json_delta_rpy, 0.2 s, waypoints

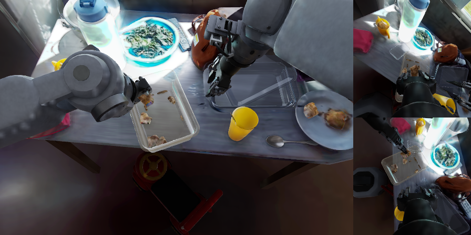R 630 -123 159, 13 26 -96, 99 -8 11, 45. L 594 60 150, 48 -8 -87, 53 -77 36, 33. Camera 259 -68 697, 45 5 -89, 9 -100 -1

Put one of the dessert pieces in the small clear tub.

{"right": {"position": {"x": -2.6, "y": 29.2, "z": -2.7}, "rotation": {"roll": 1.4, "pitch": 0.5, "yaw": 3.0}, "grip": 0.51}, "left": {"position": {"x": 21.3, "y": 22.8, "z": 1.9}, "rotation": {"roll": -1.0, "pitch": 0.1, "yaw": 4.3}, "grip": 0.34}}
